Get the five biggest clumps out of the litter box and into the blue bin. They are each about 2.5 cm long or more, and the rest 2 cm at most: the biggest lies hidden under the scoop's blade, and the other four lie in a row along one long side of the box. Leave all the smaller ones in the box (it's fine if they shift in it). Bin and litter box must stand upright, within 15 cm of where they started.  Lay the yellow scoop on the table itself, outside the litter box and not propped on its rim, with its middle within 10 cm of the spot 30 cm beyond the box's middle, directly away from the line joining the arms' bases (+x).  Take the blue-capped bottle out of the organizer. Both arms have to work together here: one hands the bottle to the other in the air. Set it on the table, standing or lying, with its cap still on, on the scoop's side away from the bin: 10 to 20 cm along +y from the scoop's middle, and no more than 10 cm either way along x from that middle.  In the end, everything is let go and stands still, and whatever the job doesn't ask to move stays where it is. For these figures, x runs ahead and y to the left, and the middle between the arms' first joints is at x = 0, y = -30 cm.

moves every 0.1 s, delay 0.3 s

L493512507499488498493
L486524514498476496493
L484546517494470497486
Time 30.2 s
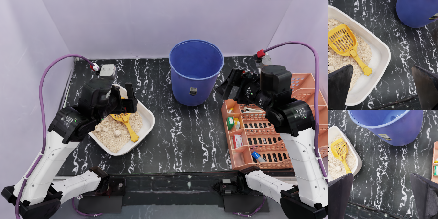C560 R550650363471546584591540510086 L459656355524548584597480484086

L485556518493468498491
L487563519492468499484
L488565519492468499490
L491566521492471501483
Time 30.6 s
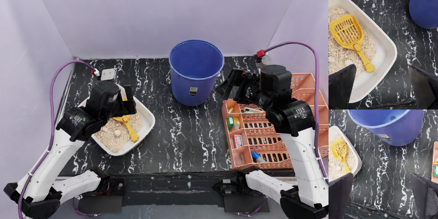C560 R550650363471546584591540510086 L456669357508556583598480504071

L493565521493474502490
L494561518494478503489
L493554515496481503500
L491546510498484504500
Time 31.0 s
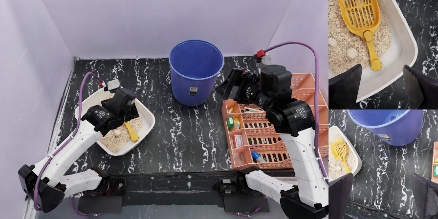C560 R550650363471546584591540510086 L455690361488567573595488528056

L489541506498487505500
L488530503499490505500
L489522502499492505500
L490511504501494504500
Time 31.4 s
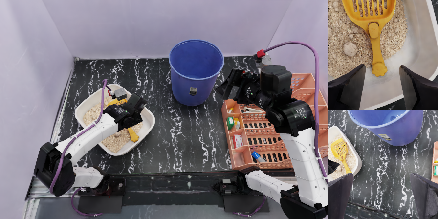C560 R550650363471546584591540510086 L455710362475575562591497541049

L490504505503495503500
L490499505504495503500
L490498504504496503500
L491497504504496503500
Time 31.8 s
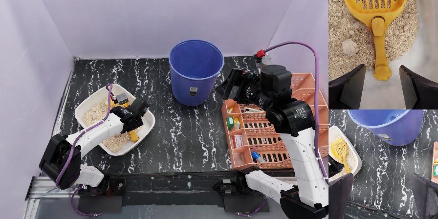C560 R550650363471546584591540510086 L454718362471577557590501544049

L491497504503496503500
L492496503503496503500
L494497503502497502500
L497498501
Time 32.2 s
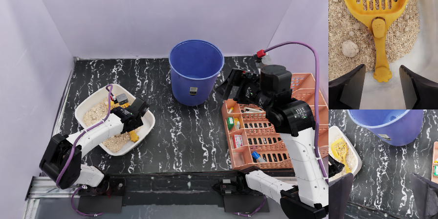C560 R550650363471546584591540510086 L454718362470576558589501545049

L498499500
hold
hold
hold
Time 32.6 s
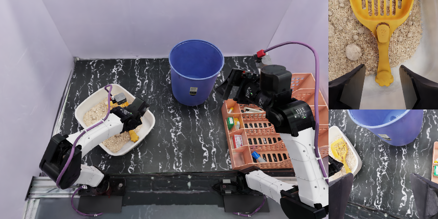C560 R550650363471546584591540510086 L452717363466574558588502548049

hold
L506507511504501497500
L512515523508502494500
L508529521506502495494
L503539514502502498494
L498538504497502501494
